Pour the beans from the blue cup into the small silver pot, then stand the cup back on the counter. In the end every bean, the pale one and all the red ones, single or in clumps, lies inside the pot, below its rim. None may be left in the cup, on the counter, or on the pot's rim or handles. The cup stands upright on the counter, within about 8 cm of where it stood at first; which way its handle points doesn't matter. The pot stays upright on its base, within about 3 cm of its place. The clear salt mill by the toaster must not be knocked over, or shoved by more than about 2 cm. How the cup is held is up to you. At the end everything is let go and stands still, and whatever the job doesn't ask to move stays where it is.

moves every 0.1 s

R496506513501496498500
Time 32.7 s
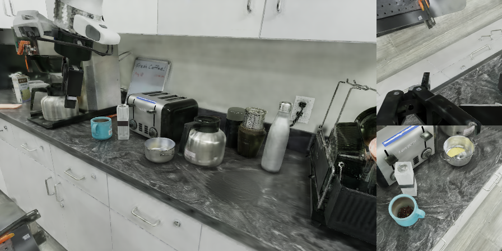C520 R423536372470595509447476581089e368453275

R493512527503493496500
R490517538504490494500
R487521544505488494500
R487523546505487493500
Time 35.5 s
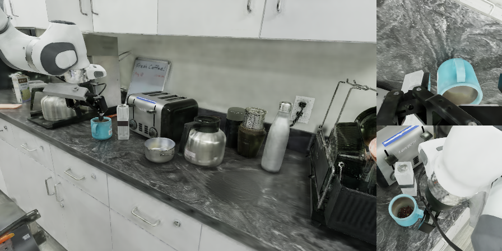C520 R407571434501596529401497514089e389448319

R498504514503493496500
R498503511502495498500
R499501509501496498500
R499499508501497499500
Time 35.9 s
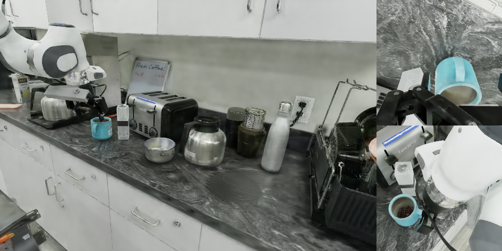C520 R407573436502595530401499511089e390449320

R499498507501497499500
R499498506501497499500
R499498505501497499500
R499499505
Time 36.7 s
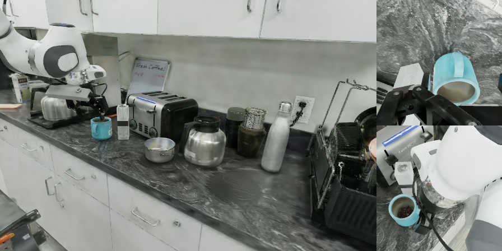C520 R406572438502595531400500508089e391449322

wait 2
R501511502500500500492
R501520505500501500492
R501527506500501500494
R501528507
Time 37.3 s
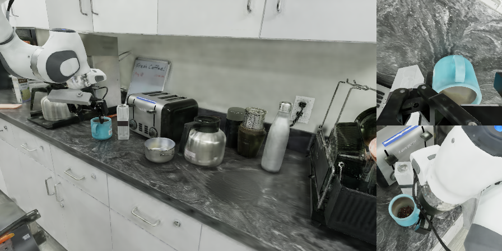C520 R406577438502595531400500506080e392450325

R502524506499502501488
R502519506500503501488
R501513506500503501488
R501511505500503501500
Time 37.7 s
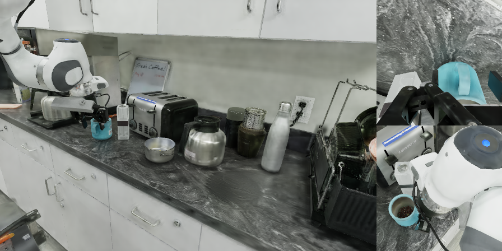C520 R407582440502595531400500505068e394452330

R500509504500503501500
R501509503500503500500
R501507502500503500491
R501505502500503500491
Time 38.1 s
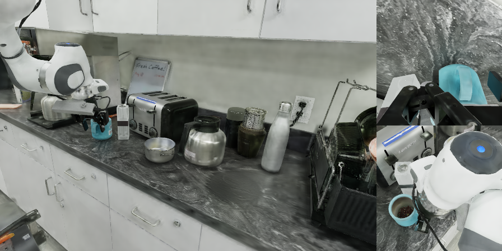C520 R407585440502595531400501505063e395453332

R500502501500503501486
R500501501500504501493
R501500501500504501488
R501500501500503501494
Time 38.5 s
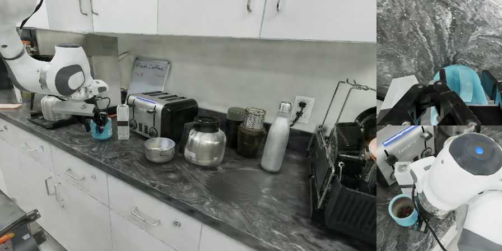C520 R407586441502595531400500506049e396453333

R500500500500502500488
R500501500500502500493
R500501500500502500487
R500501500500501500493
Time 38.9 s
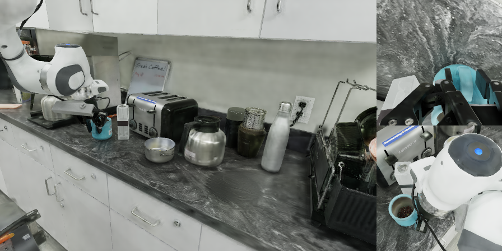C520 R407586441502595531400500508035e396454333

R500501500500501500488
R501501500500500500494
R500500500500500500470
R500500500500500500475
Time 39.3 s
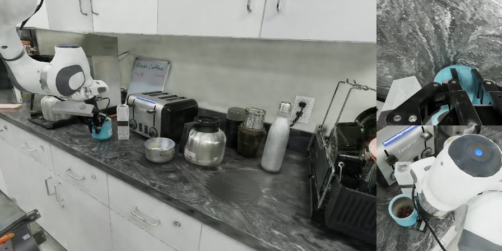C520 R407586441503595531400500508019e396454333

R500500500500500500478
R500500500500500500485
R500500500500500500485
R500500500500500500485
R501488497
R501476494
R502458482499499498490
